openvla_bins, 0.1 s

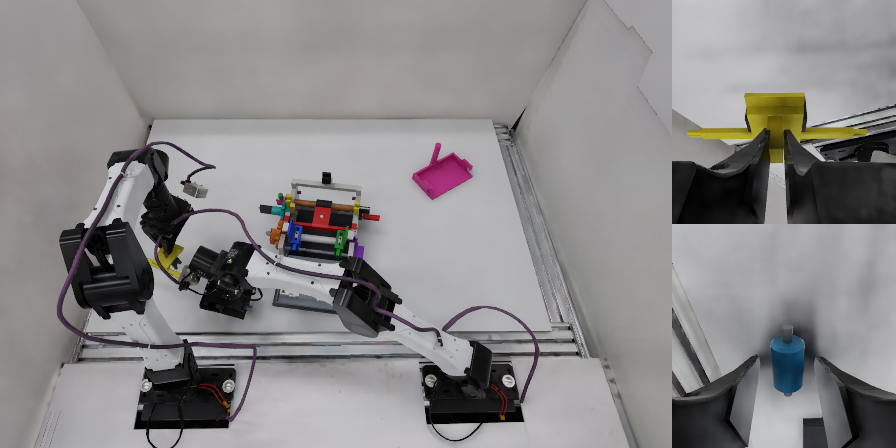R -231 194 973, -34 45 82, 16 -83 53, 44. L -392 52 946, -1 56 83, 91 35 -23, 12. Camera 946, 0 -53 -85

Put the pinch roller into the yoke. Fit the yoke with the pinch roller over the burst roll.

132 124 119 128 128 128 120 128 128 128 128 128 128 0
